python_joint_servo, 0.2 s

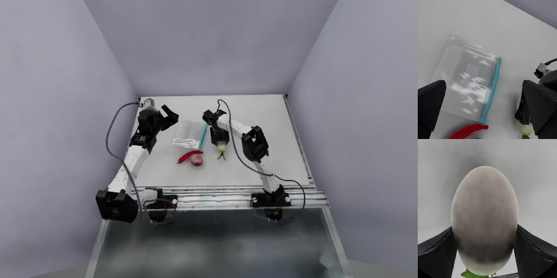R joints 38 133 114 -71 12 37, 339 -54 45, 12 -17 -98, 3 -98 18, 58. L joints -9 67 58 -14 2 -34, 374 226 264, 91 -17 -39, 7 -85 53, 89. Camera -152 13 951, 50 1 -87, -1 -100 -2
right.servo_j([0.672, 2.320, 1.991, -1.248, 0.213, 0.644])
right.gripper.move(0.058)
left.servo_j([-0.151, 1.161, 1.010, -0.245, 0.027, -0.591])
left.gripper.move(0.089)

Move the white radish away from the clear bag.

right.servo_j([0.639, 2.247, 1.916, -1.291, 0.209, 0.896])
right.gripper.move(0.038)
